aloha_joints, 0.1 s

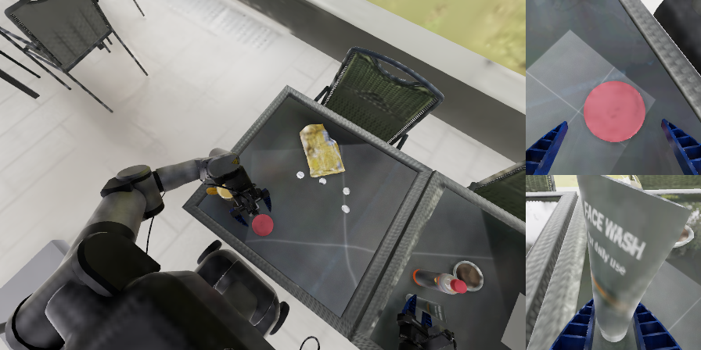R joints 4 -23 -29 -65 77 -37 -2, 387 -498 60, 90 1 -43, 1 -100 0, 33. L joints -24 44 -34 -75 -85 -73 15, 265 131 47, -23 -68 -70, -95 32 0, 101. Camera 208 58 889, 23 19 -95, 63 -78 0
[-0.412, 0.766, -0.601, -1.314, -1.482, -1.268, 0.257, 0.99, 0.064, -0.407, -0.504, -1.133, 1.345, -0.642, -0.040, 0.33]

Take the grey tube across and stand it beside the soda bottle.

[-0.417, 0.722, -0.621, -1.259, -1.501, -1.243, 0.286, 1.00, 0.058, -0.407, -0.499, -1.120, 1.354, -0.635, -0.046, 0.00]
